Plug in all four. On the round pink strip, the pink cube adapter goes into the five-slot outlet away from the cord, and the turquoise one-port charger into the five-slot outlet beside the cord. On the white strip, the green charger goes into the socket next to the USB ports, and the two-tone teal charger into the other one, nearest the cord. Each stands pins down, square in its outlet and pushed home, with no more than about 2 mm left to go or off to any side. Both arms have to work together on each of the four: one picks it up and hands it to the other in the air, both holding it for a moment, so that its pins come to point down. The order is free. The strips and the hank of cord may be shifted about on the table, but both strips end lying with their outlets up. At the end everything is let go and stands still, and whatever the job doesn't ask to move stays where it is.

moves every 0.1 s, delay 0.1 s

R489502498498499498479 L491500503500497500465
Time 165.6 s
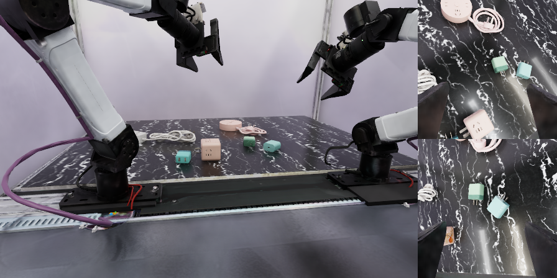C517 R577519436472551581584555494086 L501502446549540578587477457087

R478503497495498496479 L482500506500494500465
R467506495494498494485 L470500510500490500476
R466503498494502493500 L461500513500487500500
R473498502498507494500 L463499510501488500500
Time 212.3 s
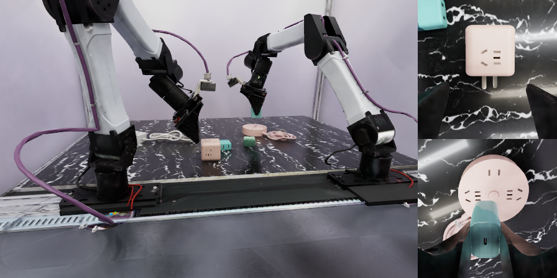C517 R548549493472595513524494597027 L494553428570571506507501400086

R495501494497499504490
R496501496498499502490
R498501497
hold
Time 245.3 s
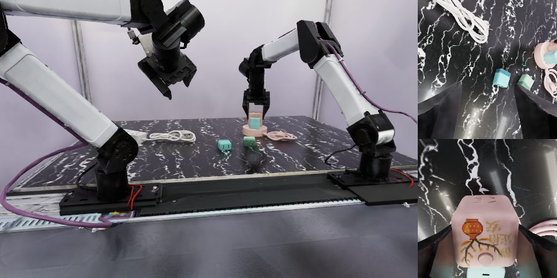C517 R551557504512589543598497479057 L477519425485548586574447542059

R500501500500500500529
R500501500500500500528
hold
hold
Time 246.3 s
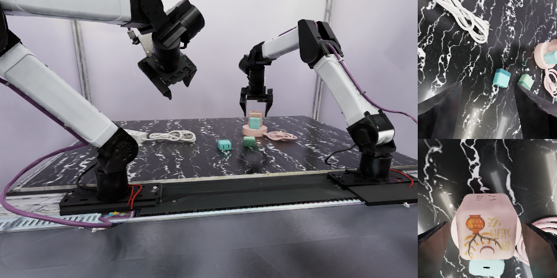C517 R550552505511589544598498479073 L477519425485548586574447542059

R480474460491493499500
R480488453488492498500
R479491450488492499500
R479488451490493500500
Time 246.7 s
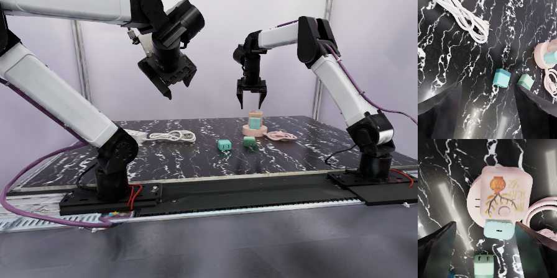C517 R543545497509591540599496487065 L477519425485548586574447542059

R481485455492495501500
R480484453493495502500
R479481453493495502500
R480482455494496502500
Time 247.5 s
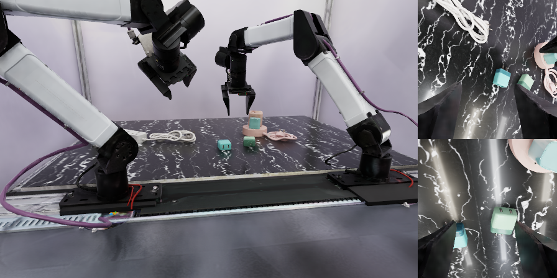C517 R527546474504596527600495504065 L477519425485548586574447542059

R481493455493495502500
R482493457493496502500
R484495461493496502500
R487494467494497503500
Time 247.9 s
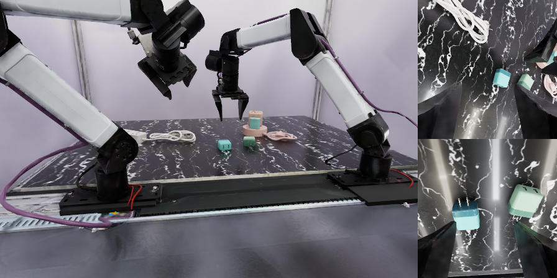C517 R519549462502598521599496512065 L477519425485548586574447542059

R491496473495498502500
R494496477496499502500
R493493483498499503500
R495494487498500503500
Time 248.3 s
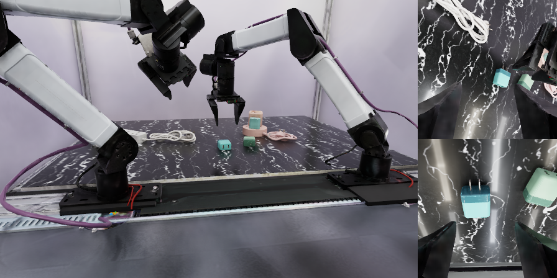C517 R516552455501599515599496516065 L477519425485548586574447542059

R496494491499500503500
R497494493500501503500
R497496494
R497496493
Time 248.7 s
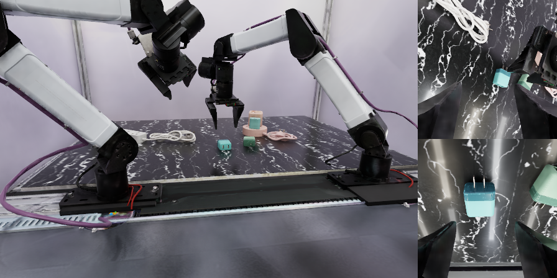C517 R515554453501599514598497517065 L477519425485548586574447542059

R496494494500501503500
R497492495500501503500
R497488497501501503500
R499488497
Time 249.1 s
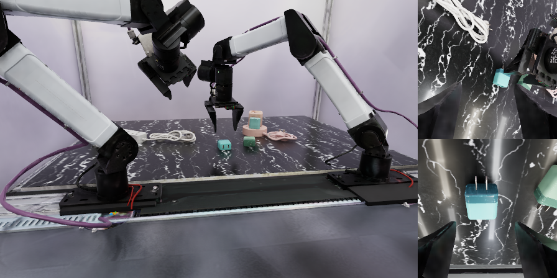C517 R515556452501599513598497518065 L477519425485548586574447542059

R500488496
R500488496
R500488496
R500487497
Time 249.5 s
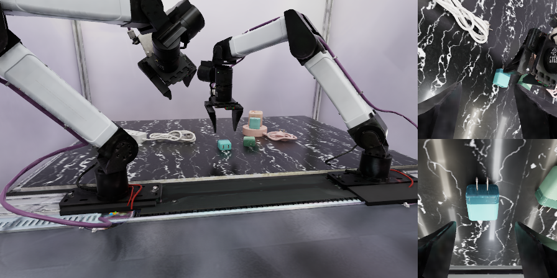C517 R514557452500599514598497517065 L477519425485548586574447542059

R500488497
R501492498
R502498497
R503502498
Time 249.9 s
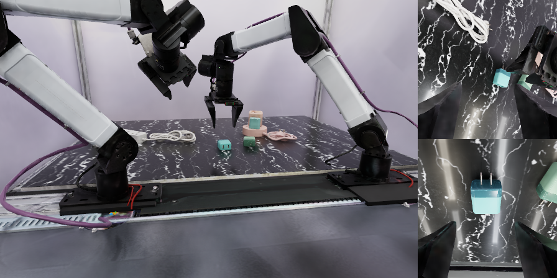C517 R514553452497599515599500516065 L477519425485548586574447542059

R503503498
R502503499
R501503499
R501503500
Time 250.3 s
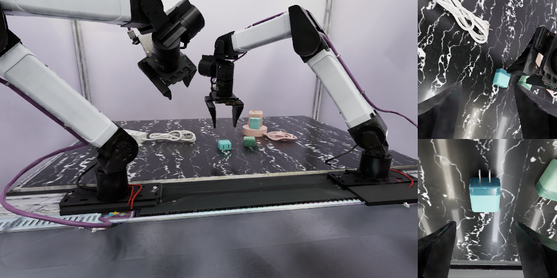C517 R514553451498599515599500516065 L477519425485548586574447542059

R500503500
R500503500
R500503500
R500502500
R500502500
R500502500
R500502500
R500502500
R499511501
R498521502
R498530503
R495533505
R493532507
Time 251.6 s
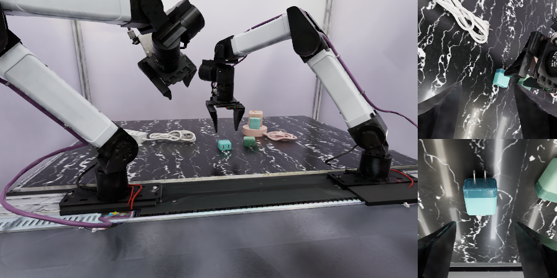C517 R515557450500599513599498516065 L477519425485548586574447542059

R491524508501500503500
R492520508502500503500
R492517508502500503500
R494517507
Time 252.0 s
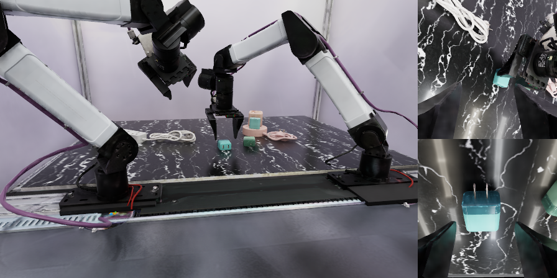C517 R515563451500599513599498516065 L477519425485548586574447542059

R495516507
R495516507
R496517506
R496517506
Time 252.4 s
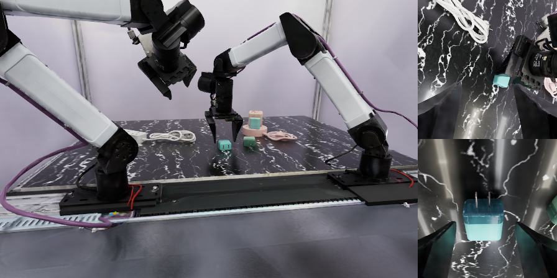C517 R514566451499599513599498516065 L477519425485548586574447542059

R497515506
R497512506
R497509506
R498507505
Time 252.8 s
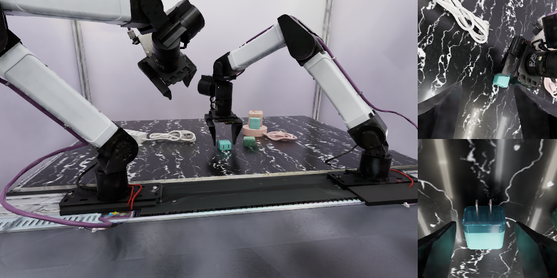C517 R514569451499599513599499516065 L477519425485548586574447542059

R498507505
R498507505
R499506504
R499505503
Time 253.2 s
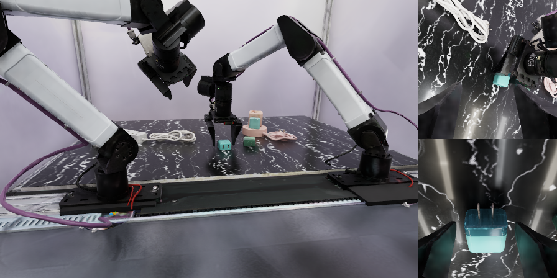C517 R513570452499599514599499516065 L477519425485548586574447542059

R500502502
hold
hold
hold
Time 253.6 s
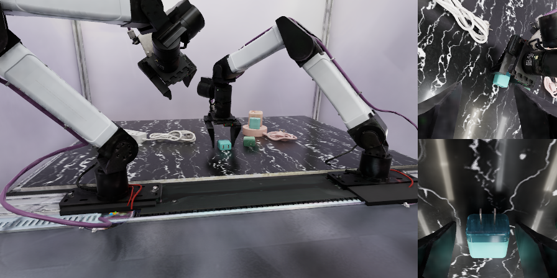C517 R513571452498599514599500516065 L477519425485548586574447542059

hold
R501499500500500500460 L510502501502500498500
R501499500500500500460 L520504503504500496500
R501499500500500500460 L533509505507499493500
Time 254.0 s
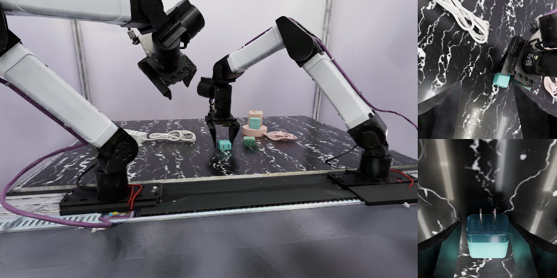C517 R513571452498599514599499517047 L478519425485548586573447542059

R500499500500500500460 L542510508511498490500
R500499500500500500460 L538507508511497490500
R500489499499501501460 L537506512514495486500
R499479499498502502490 L537504515516494482500
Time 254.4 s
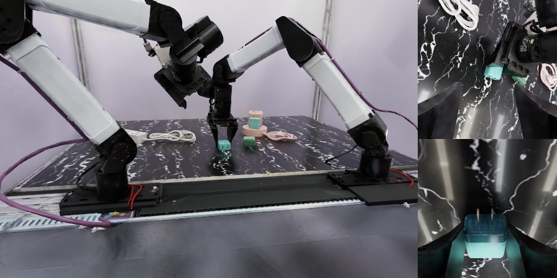C517 R513571452498599514599499517041 L488525425488546588573444539059

R499478499498502502490 L530502513514495485500
R494471498496506507490 L522501517512496487500
R490467498494511512490 L514496521511497488500
R485461497491515517490 L508494518509497491500
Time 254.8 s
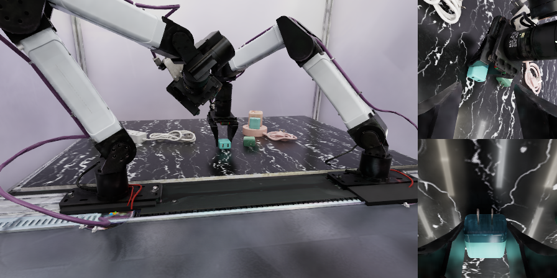C517 R513569451497599510599501516041 L496529429491539592566433535059

R481454496490518520490 L505494513506498495500
R476446494489519522490 L506492507504499497500
R474442492488519523490 L504494504503500498500
R472441490487518523490 L502496503
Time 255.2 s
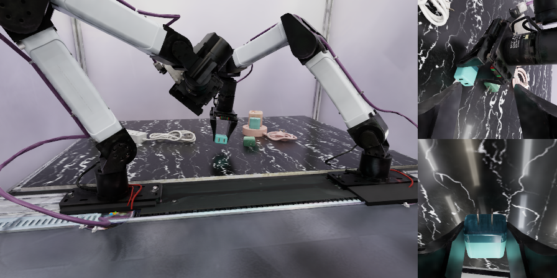C517 R510564450485599501599515500041 L497529432491535593561428533059

R472441490485518523490 L501497503
R473440490485517523490 L500499502
R474440491486516522490
R478445494489513519490
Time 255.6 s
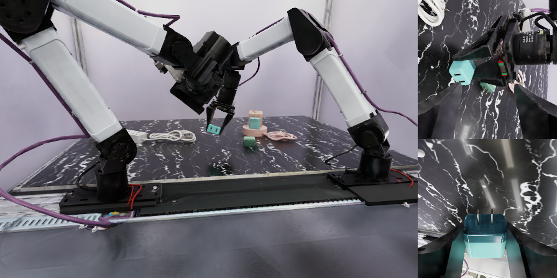C517 R504555447469595491594529481041 L498528432492534594560427532059

R480448495490511517490
R483453496492509516490
R484456498493509515490
R486457499495508514490
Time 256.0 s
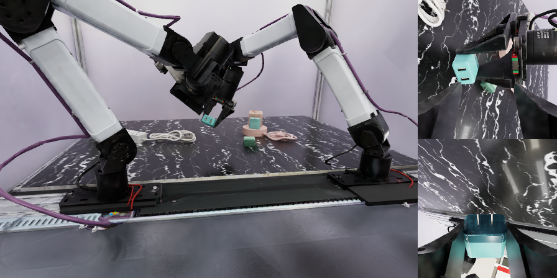C517 R500548445459590484588535469041 L498528433492534594560427532059

R487459499496506513490
R489462498496505512490
R491465498496505511490
R492465498496505511490
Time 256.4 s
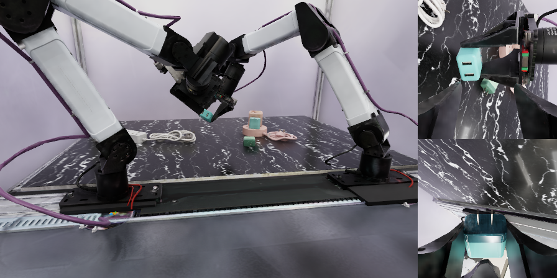C517 R498544444453586482584538462041 L498528433492534594560427532059

R493466499496505510490
R494468499498504509490
R495471499499503508490
R495473499500502507490
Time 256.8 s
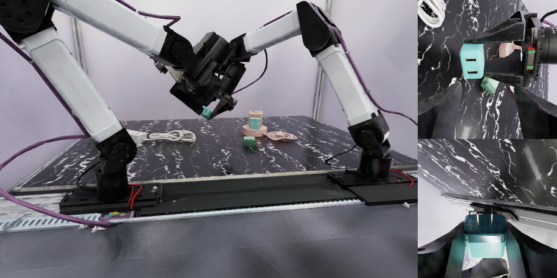C517 R497541444449584480582539458041 L498528433492534594560427532059

R496474499501501507490
R496474500501501507490
R496475500501501507490
R497477500501501506490
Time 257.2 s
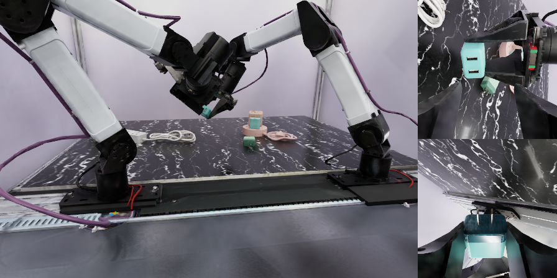C517 R497540444448583480581540457041 L498528433492534594560427532059

R497483501501501505490
R498492501
hold
R499503501
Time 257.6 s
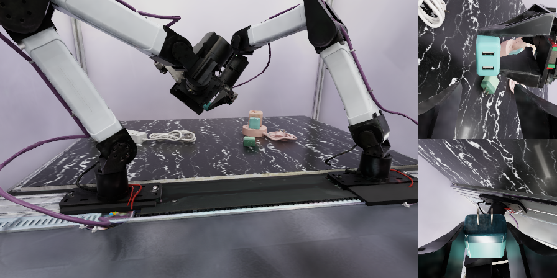C517 R496534444443580481578545457041 L498528433492534594560427532059

R500504501
R500504501
R500504500
R500504500
R500504500
R500504500
R500504500
R500504500
R501504500 L496499508
R500504500 L493498515
R500504500 L494498517500500500500
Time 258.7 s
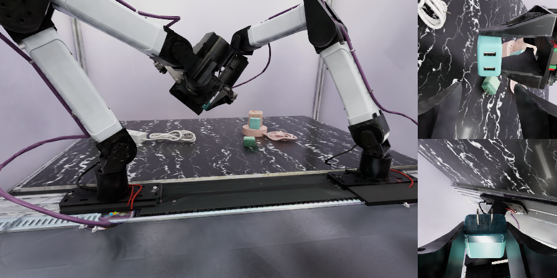C517 R496534444443580481578546457041 L496528434489534594561428533059

R500504500 L502497515501503499500
R501503500 L509497512501505498500
R501503500 L510499512501505498500
R501503500 L510499511501505497500
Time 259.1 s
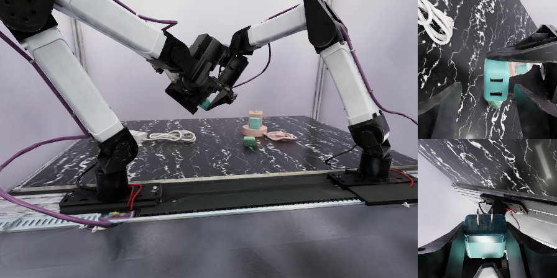C517 R496534444443580481578546457041 L493529438486533593561429535059

R501503500 L510498510501505497500
R500503500 L510497510501505497500
R500503500 L510497510501505497500
R501502500 L510497509501505497500
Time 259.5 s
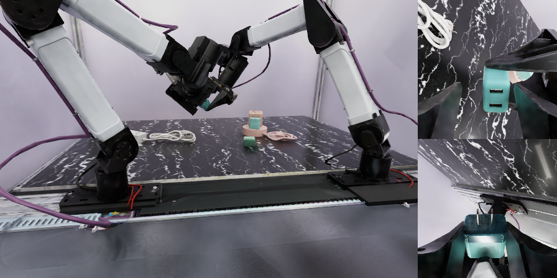C517 R496534444443580481578545457041 L492530441486534593562429535059

L511496506501505496500
L511496503501505496500
L511495502501504496500
L510496501501504497500
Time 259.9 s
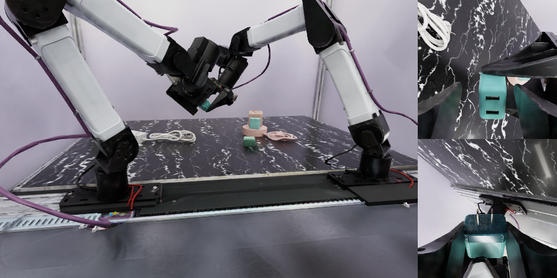C517 R496535444443580481578545456041 L493531443487534593562429534059

L509495501501504497500
L509495501501504497500
L508495501501503497500
L506496501501502498500
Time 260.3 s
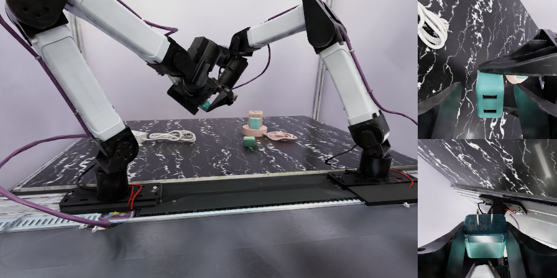C517 R496535444443580481578545456041 L494530443489534593561429533059

L504497500
L502498500
L501498500
hold
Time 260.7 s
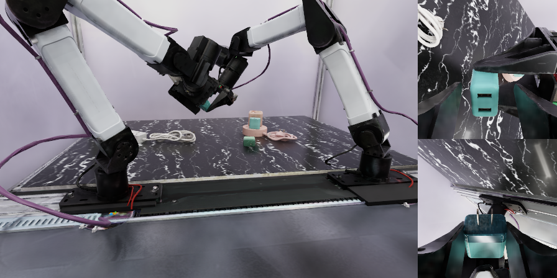C517 R496535444443580481578545456041 L495530443490533594561427532059

hold
L500499500500500500460
L500499500500500500460
L500499500500500500460
